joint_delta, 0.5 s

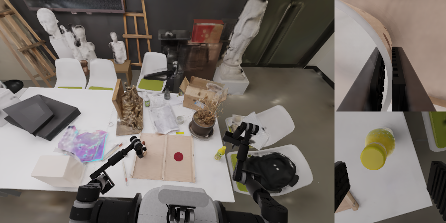R joints -55 79 100 -94 4 130 8, 559 -431 279, 0 -1 -100, -34 -94 1, 61. L joints -109 -75 135 -96 -28 92 25, 510 299 83, 5 -13 -99, -95 -32 0, 6. Camera -55 58 1410, 63 3 -78, 8 -100 3

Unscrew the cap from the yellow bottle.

R500500500500500500500499 L493501498482494521495494
